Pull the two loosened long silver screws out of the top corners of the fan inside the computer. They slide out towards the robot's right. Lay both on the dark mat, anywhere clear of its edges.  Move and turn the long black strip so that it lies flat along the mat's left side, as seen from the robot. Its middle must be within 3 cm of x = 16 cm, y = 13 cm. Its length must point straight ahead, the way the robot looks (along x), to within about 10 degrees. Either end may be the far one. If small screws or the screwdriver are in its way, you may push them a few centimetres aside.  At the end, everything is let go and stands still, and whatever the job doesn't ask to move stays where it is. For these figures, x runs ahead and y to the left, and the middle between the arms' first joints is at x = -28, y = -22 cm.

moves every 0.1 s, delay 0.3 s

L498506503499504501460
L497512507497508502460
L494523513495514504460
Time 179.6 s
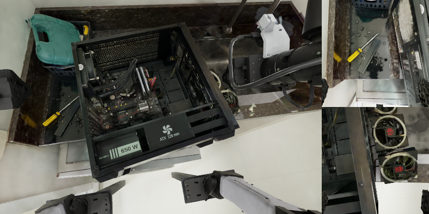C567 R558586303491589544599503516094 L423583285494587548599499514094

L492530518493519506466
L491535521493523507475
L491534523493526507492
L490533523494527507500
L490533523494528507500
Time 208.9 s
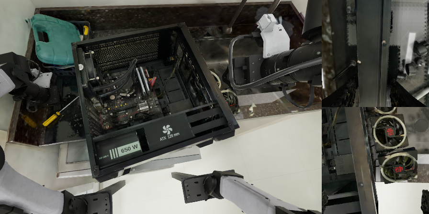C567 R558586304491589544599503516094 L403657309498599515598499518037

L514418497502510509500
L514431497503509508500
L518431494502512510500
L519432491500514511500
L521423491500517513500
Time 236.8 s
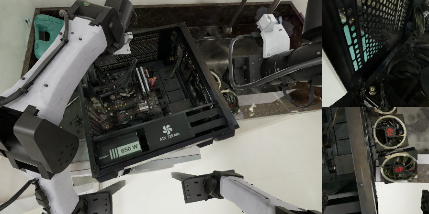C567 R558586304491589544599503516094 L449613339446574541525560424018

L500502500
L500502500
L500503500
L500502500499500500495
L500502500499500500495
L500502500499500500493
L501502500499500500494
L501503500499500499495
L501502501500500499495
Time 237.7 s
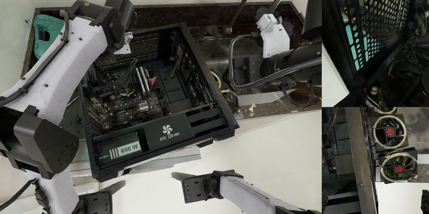C567 R558586304491589544599503516094 L449612340446573541524561425013

L501501501500500499495
L500501501500500499495
L500501501500500499495
L500501501500500499495
L508501503500501498506
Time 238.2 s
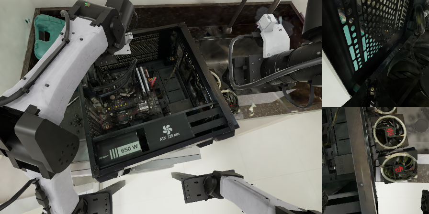C567 R558586304491589544599503516094 L449613339446573541524560424006

L515502506501502497500
L522502508501503496500
L528502511503503494500
L533502513504504493500
L538502514505505492500
L541502516507506491500
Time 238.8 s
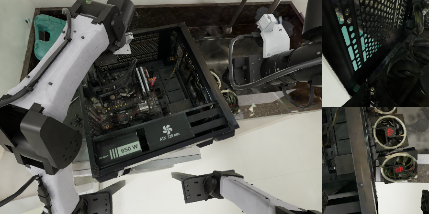C567 R558586304491589544599503516094 L449613339445574538524558422006

L541502516507507490500
L543501517508507489500
L546501518509508489500
L549501519509508488500
L552501520509509487500
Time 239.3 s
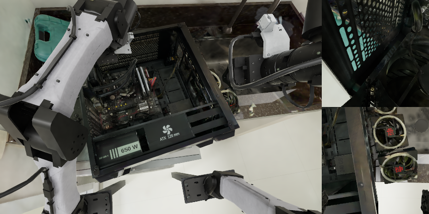C567 R558586304491589544599503516094 L449613339443574536524556421006

L554501521510509487500
L555501521510509487500
L555501521511510486500
L550502519510509487500
L527503512506505491500
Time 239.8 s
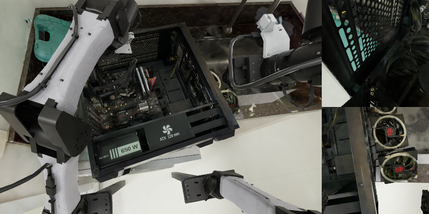C567 R558586304491589544599503516094 L450613340443574535524556421006

L511503508503502493500
L508504505502501495500
L506504503501501496500
L504503501
L502503500
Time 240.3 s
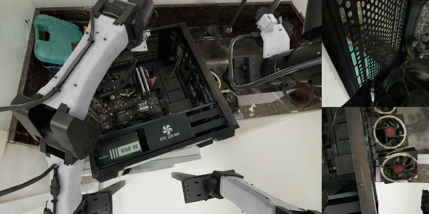C567 R558586304491589544599503516094 L464613344453576546523560424006

hold
hold
hold
hold
hold
